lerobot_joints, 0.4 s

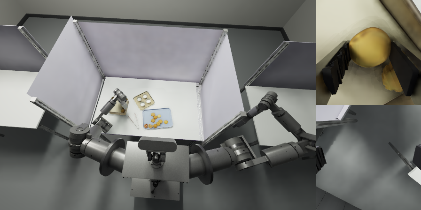R joints 80 25 -57 -111 115 105 9, 291 -608 371, 1 0 -100, 64 -77 1, 96. L joints 48 69 -58 -77 -31 110 6, 530 404 24, 0 -1 -100, -73 -69 1, 41. Camera -146 -4 1428, 46 2 -89, 7 -100 1
{"right_j1.pos": 80.1, "right_j2.pos": 24.7, "right_j3.pos": -57.2, "right_j4.pos": -110.8, "right_j5.pos": 115.3, "right_j6.pos": 105.2, "right_j7.pos": 9.0, "right_grip.pos": 100, "left_j1.pos": 47.7, "left_j2.pos": 69.5, "left_j3.pos": -57.9, "left_j4.pos": -77.1, "left_j5.pos": -31.4, "left_j6.pos": 110.3, "left_j7.pos": 6.0, "left_grip.pos": 43}

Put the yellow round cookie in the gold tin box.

{"right_j1.pos": 80.1, "right_j2.pos": 24.7, "right_j3.pos": -57.2, "right_j4.pos": -110.8, "right_j5.pos": 115.3, "right_j6.pos": 105.2, "right_j7.pos": 9.0, "right_grip.pos": 100, "left_j1.pos": 48.0, "left_j2.pos": 69.5, "left_j3.pos": -57.5, "left_j4.pos": -76.8, "left_j5.pos": -31.0, "left_j6.pos": 109.8, "left_j7.pos": 5.9, "left_grip.pos": 59}
